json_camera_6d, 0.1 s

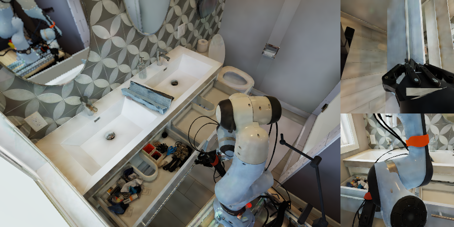R 174 312 1245, -73 40 56, -58 -79 -19, 13. Camera 1043, 0 -65 -76
{"arm": {"position": [0.174, 0.312, 1.245], "rotation": [-0.363, 0.464, -0.808, -0.579, -0.792, -0.195], "gripper": 0.013}}

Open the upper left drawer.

{"arm": {"position": [0.195, 0.324, 1.235], "rotation": [-0.372, 0.468, -0.802, -0.585, -0.788, -0.189], "gripper": 0.000}}
